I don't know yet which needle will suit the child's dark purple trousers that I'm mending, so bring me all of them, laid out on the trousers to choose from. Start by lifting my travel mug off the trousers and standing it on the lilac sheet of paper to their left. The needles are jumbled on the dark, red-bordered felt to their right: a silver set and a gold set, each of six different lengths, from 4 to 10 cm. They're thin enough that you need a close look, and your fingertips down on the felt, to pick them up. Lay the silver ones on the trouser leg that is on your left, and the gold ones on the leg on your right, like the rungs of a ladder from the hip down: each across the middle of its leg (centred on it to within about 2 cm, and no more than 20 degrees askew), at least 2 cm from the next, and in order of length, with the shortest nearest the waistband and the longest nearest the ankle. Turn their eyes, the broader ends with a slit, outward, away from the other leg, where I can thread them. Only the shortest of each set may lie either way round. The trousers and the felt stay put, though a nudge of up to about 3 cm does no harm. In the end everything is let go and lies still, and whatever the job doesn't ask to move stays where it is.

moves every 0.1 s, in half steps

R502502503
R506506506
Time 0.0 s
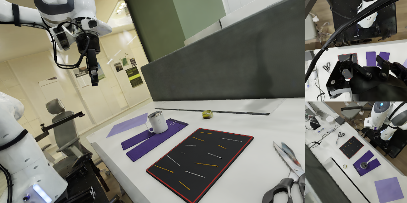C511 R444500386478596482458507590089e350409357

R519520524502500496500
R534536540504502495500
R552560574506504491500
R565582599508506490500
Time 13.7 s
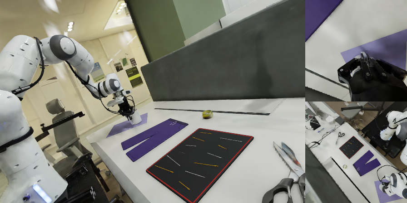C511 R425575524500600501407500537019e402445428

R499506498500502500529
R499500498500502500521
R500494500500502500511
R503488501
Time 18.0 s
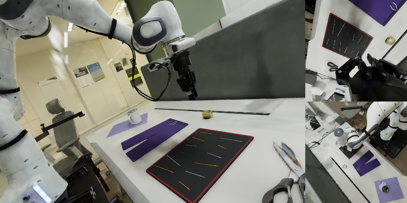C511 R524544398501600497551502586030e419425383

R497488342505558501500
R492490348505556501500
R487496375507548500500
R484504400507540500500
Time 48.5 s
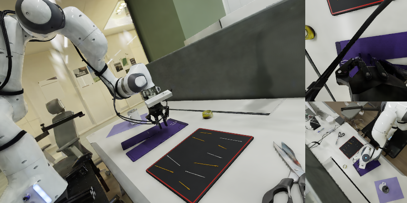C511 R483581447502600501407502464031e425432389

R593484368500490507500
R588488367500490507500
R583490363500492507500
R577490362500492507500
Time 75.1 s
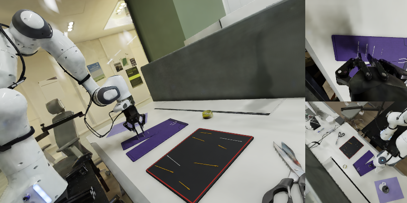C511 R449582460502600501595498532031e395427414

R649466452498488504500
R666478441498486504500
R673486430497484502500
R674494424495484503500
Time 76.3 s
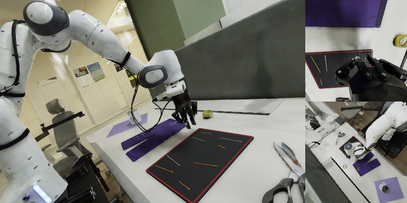C511 R517580414502600502586497550030e427439397

R637498341495484503500
R628502338495484503500
R606512358493486504500
R586518380493486504500
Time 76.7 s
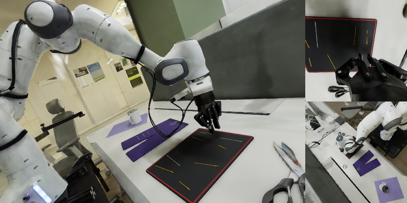C511 R533581390502600502583497556030e437446388

R560524426495490503500
R542526461495492503500
R526520489495494503500
R519514500495496503500
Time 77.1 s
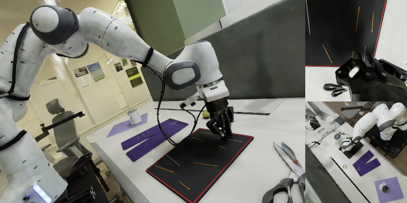C511 R538587382501600501582498558030e441452384

R515506502495496503500
R515502498
R514498496
R513496494
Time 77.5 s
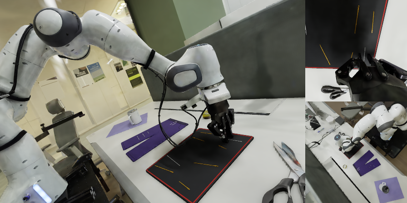C511 R538589383501600501581498558030e442454384

R513498494
R513500494
R513502494
R511504495
R510504494
R510504494
R510504494
R510504494
R510504494
R510504494
R510504494
R510504494
R510504494497498502470
R510504494497498502470
R511504495497498502472
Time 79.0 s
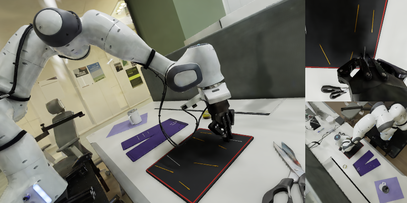C511 R538589382501600501581498558018e442454384

R510500497497498502482
R509500499497498502492
R509500499
R509500499
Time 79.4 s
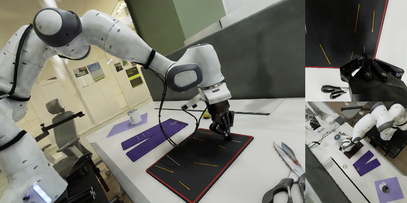C511 R538589382501600501581498558000e442454384

R509500499
R509500499
R506500499
R504500495
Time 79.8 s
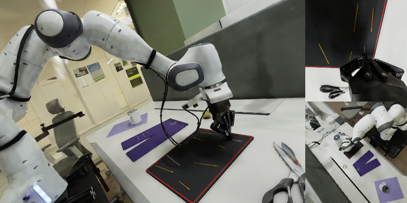C511 R539589383501600501581499559000e442455384

R501500495
R500486493
R499474494
R497454499
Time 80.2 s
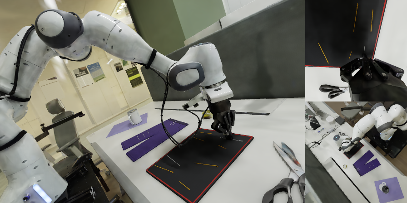C511 R540588383501600501580499560000e442455384

R493436504
R487430510
R481428514
R478440511
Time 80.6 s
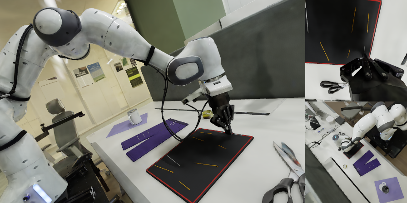C511 R541583385501600501579499561000e441454385

R476456503
R475466497497506502500
R473472493497506502500
R473474493497506502500
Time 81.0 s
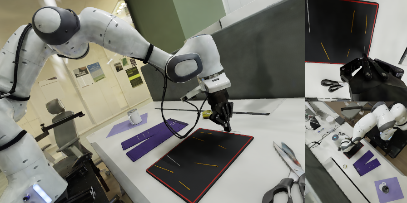C511 R541582385501600500580499561000e441452386

R473474493
R475474494
R477480497
R482490497
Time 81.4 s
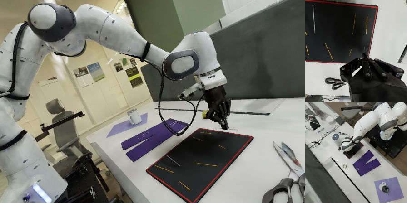C511 R539578385501600499581500559000e439449386

R487498498
R495506499
R502508499
R506506499
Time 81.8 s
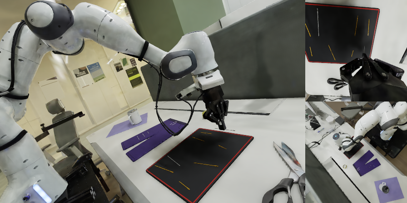C511 R537578385500600499581501559000e438448386

R507504500
R510504501
R510504501
R510504501
R510504501
R510504501
R510504501
R510504501
R507504500
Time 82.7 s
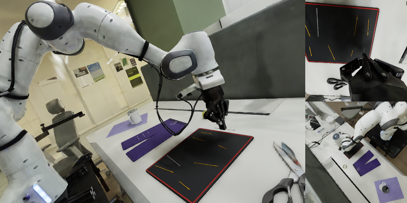C511 R538578385500600499581500559000e438448386

R504504500
R502504499
hold
hold
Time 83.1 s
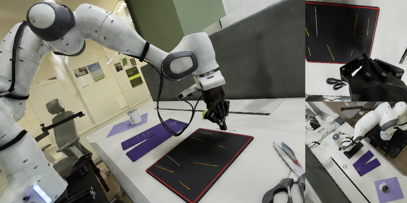C511 R538579385500600499581500559000e439449386

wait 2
R498498504502496499500
R495498508502494499500
R480498536502478499500
R463498562501462502500
R431498605501436502500
R402496635501418502500
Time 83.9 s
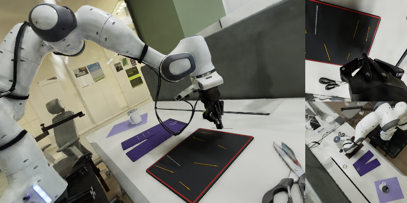C511 R537580391500600499572501570000e438449388

R375492651503404501500
R355484654503394501500
R340480642503390501500
R333478630501388502500
